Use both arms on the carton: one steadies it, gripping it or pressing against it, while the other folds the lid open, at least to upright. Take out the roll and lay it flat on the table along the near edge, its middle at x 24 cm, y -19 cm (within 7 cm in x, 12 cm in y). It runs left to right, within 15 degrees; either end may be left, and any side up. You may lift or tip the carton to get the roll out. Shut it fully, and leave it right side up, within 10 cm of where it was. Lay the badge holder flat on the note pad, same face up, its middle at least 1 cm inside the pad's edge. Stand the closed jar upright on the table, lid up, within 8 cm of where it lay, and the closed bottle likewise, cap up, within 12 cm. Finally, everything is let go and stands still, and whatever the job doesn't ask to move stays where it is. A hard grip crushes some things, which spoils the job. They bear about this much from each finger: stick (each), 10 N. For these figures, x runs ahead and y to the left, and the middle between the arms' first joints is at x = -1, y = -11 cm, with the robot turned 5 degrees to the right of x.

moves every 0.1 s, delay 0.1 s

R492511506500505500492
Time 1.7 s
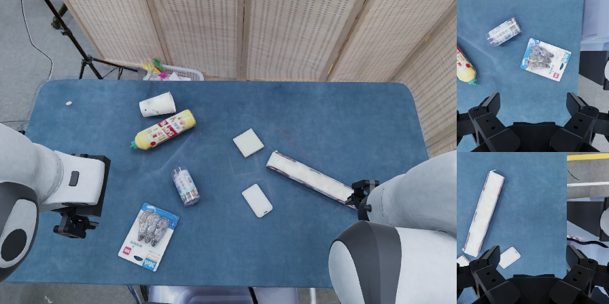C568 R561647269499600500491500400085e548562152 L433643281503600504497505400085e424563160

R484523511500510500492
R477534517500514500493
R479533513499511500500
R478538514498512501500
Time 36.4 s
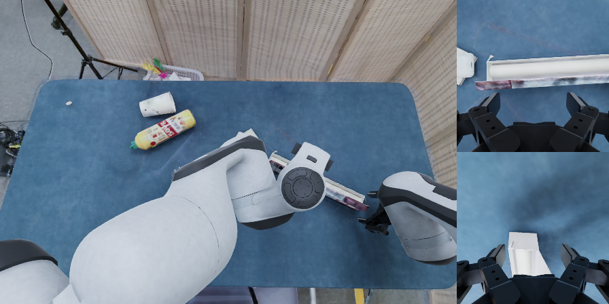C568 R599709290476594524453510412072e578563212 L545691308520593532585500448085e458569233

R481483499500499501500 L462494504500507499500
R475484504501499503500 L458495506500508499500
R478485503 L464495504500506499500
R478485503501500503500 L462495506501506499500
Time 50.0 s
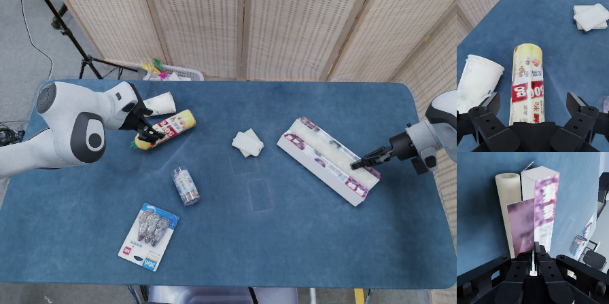C568 R595704321425564483451429449003e604600238 L445694353546585526550500414085e384584244

R485480463519500481497
R486482465520501481497
R488486467520502481497
R490489468520502481497
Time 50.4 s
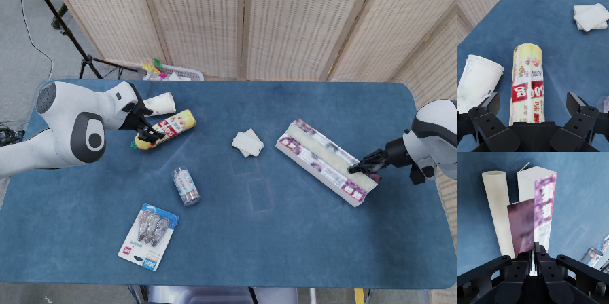C568 R590700317438579496441450436003e595581228 L445694353546585526550500414085e384584244

R492490469520502481497
R494491469520502480497
R495492470520502480497
R496493469519502479497
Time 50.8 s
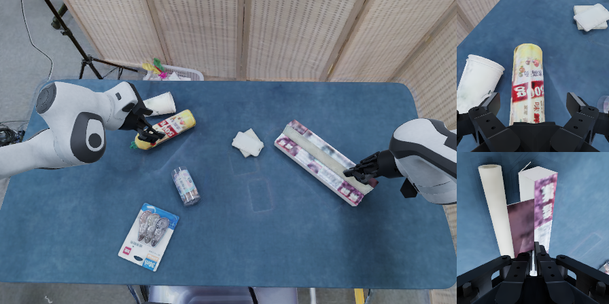C568 R586698314453587514434475429003e583568220 L445694353546585527550500414085e384584244

R496495468519502479497
R497498466518502479497
R498500465517501478497
R500502465516502478497
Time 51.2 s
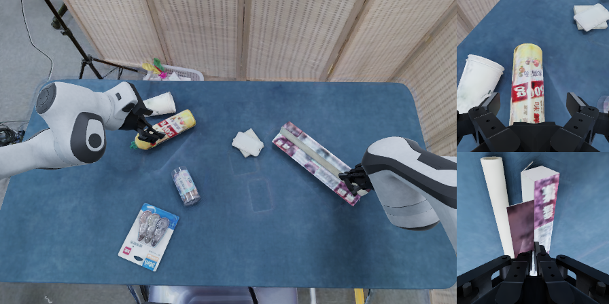C568 R582696311469589533431503427003e572561214 L445694353546585527550500414085e384584244

R500504466511501483497
R501505467506501488497
R503505469501502493497
R505506470498502497497
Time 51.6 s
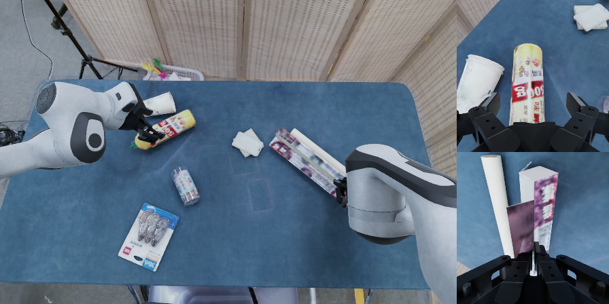C568 R578696307481587545433522429003e564559212 L445694353546585527550500414085e384584244

R505507470492502502497
R504508469488502506497
R503510469483502511497
R505511470480502513497
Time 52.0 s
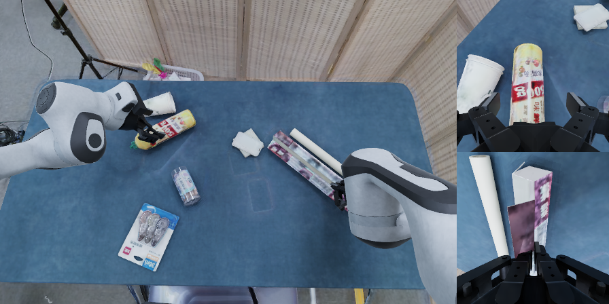C568 R575697304476589540433515427003e563559211 L445694353546585527550500414085e384584244

R508511474479503514497
R510509481480504515497
R510509489481504516497
R508511495482503518497
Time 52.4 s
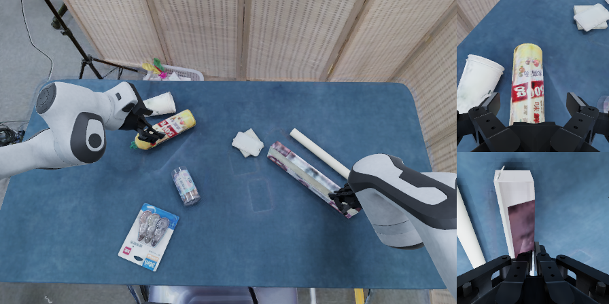C568 R574699297463591520433489427003e567559211 L445694353546585527550500414085e384584244

R507514497482503519497
R506516499482503519497
R506514500487503514497
R506512502492503509497
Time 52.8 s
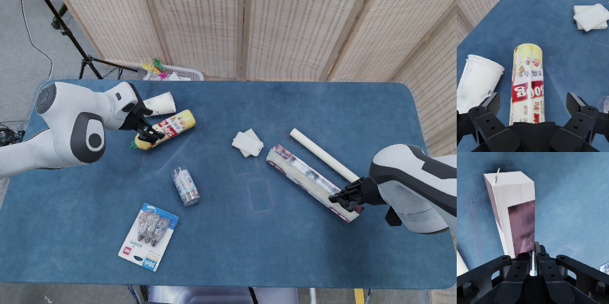C568 R574701296448585504436465431003e576563215 L445694353546585527550500414085e384584244

R505508501496502504497
R505504499498502501497
R505502497
R505501497
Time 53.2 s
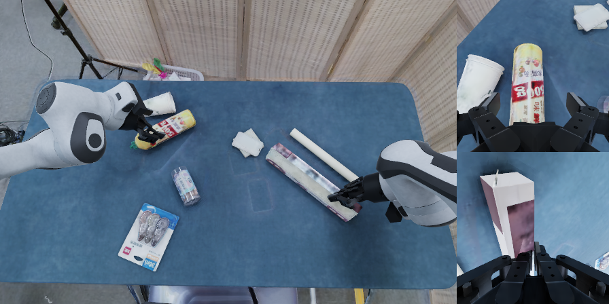C568 R574703297443582501438458433003e583567217 L445694353546585527550500414085e384584244

R505501497
R505501497
R504501497
R503501497
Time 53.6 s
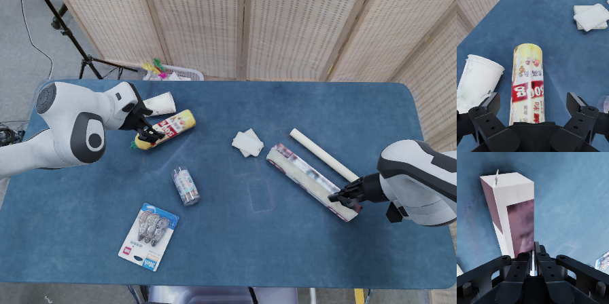C568 R575703297443582501438458434003e582567218 L445694353546585527550500414085e384584244

R502500498
hold
hold
hold
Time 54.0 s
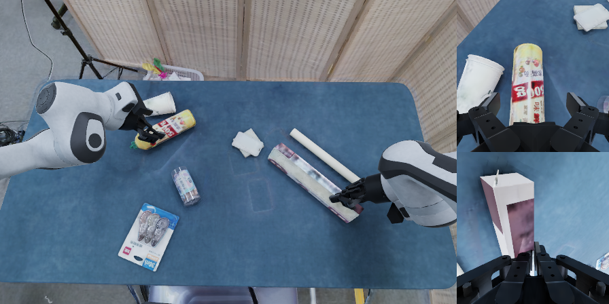C568 R576704296443582501437458435003e582567218 L445694353546585527550500414085e384584244

hold
R500499499500500500540
R500499499500500500540
R500499499500500500540
R499499499500499500533
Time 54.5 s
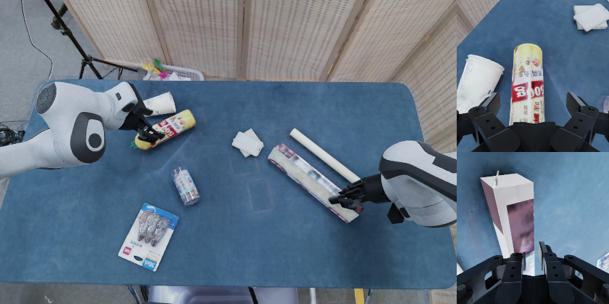C568 R576704296443582501437457435023e582567218 L445694353546585527550500414085e384584244

R498499500501499500521
R498499500501499500508
R498499499
hold
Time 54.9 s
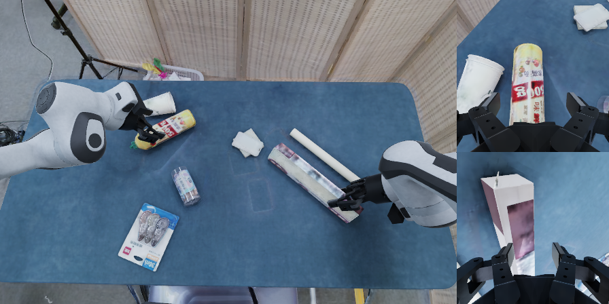C568 R576704296443582501437457435050e582567218 L445694353546585527550500414085e384584244

hold
hold
hold
hold
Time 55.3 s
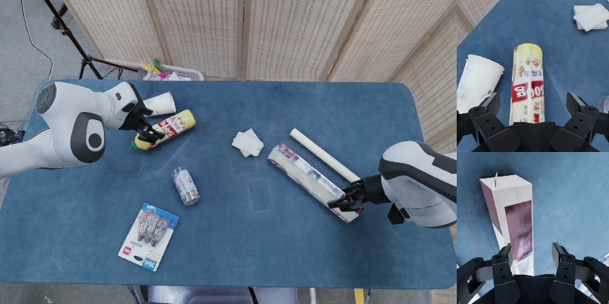C568 R576703296444583501437458435050e582566217 L445694353546585527550500414085e384584244

hold
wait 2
R504499506500499497500
R508498511499498493500
R511498515499497489500
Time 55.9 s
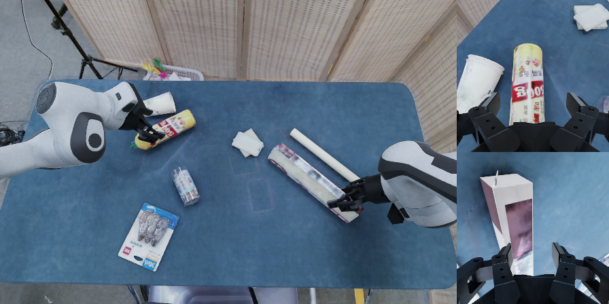C568 R576703296444583501437459434050e582566218 L445694353546585527550500414085e384584244

R513498518498496486500
R514500518498497483500
R514503517499497480500
R514507514500497478500
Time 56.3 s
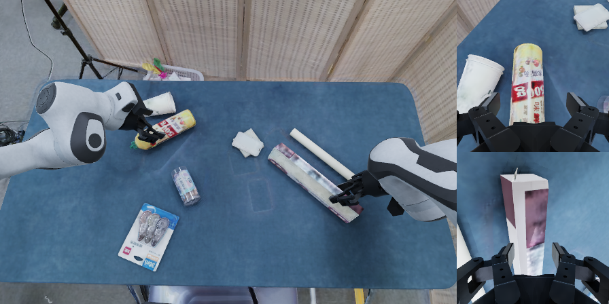C568 R578703300456590499435467431050e579566219 L445694353546585527550500414085e384584244

R513509511501497477500
R510513506501499479500
R508515503501500481500
R507517500500500483500
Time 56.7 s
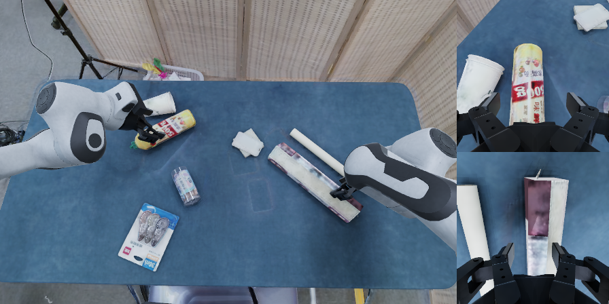C568 R581706304476597500433483428050e575565221 L445694353546585527550500414085e384584244

R507518499500501484500
R507519500500501484500
R506521501501501485500
R505517501500501489500
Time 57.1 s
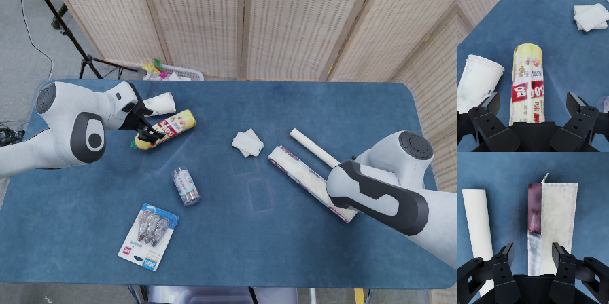C568 R582710305492600501432495427050e572566223 L445694353546585527550500414085e384584243

R504514501500501494500
R505512502500501497500
R506510502
R507499503
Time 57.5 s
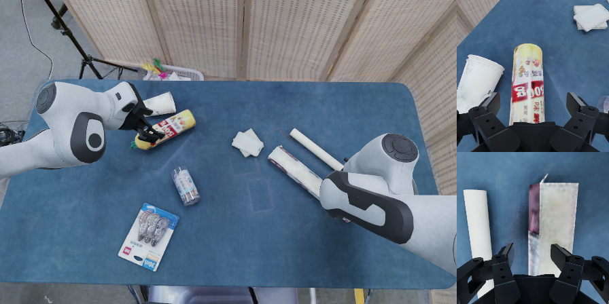C568 R581711304498600501432499427050e570566224 L445694353546585527550500414085e384584243

R507487503
R507480512
R507475521
R504479533
